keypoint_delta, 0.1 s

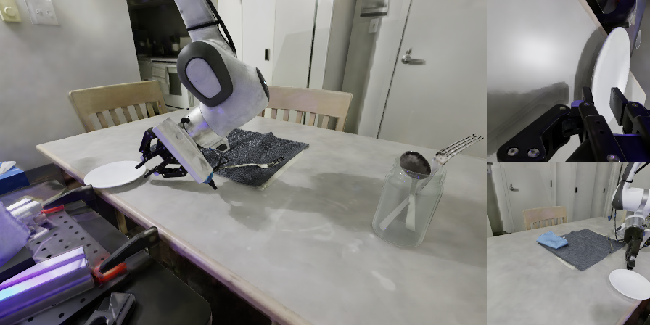R -239 267 515, -81 58 8, -58 -81 8, 24. Camera 299, 0 44 90, 100 1 0

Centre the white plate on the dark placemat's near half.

R502500502498495504503502503
